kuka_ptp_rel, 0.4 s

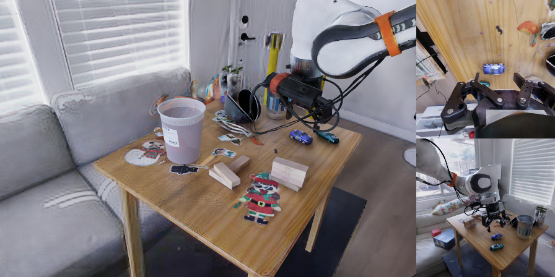R joints -18 -4 8 -124 -14 120 104, 509 -138 55, -3 -21 -98, 96 -27 3, 86. Camera 332 591 434, 48 -70 -52, -82 -57 1

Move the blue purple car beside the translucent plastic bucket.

PTP_REL {A1 0.04, A2 0.15, A3 0.03, A4 0.23, A5 -0.11, A6 -0.29, A7 0.35}
GRIP(86.3)
